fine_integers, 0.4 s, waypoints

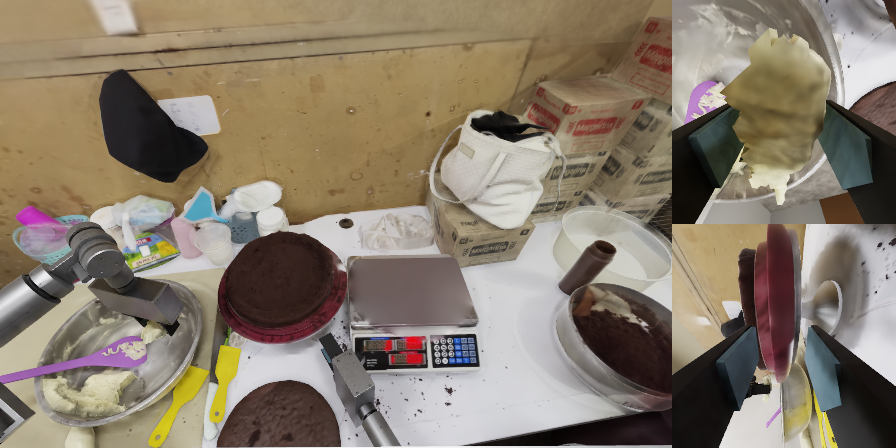R 397 26 140, 87 49 -9, -7 -5 -100, 36. L 430 400 182, 0 -4 -100, -25 -97 4, 53. Base. Camera 73 3 837, 72 0 -70, 0 -100 -1
39666,2588,13962,-14879,8650,-8014,3637,42966,39966,18191,30780,-3987,21,5271,0,0,0

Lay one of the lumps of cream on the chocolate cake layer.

39659,2610,13976,-14865,8652,-8001,3488,45555,33825,25861,30596,-4133,534,4975,0,0,0
